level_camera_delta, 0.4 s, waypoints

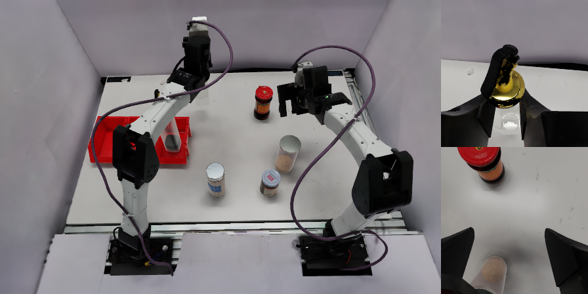R 221 757 627, -17 66 73, 97 0 23, 86. L -100 645 772, -11 21 97, 99 3 10, 28. Camera 952, -3 85 52, 100 4 0

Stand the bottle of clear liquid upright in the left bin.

R500500500500500500501 L366456458500493499472
